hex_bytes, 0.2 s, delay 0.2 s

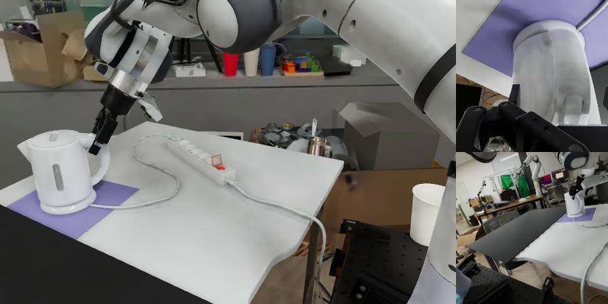R -343 385 868, -53 83 -17, 31 1 -95, 88. Camera 529, 0 42 91, 100 0 0

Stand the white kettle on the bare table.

7C783181780D800812736
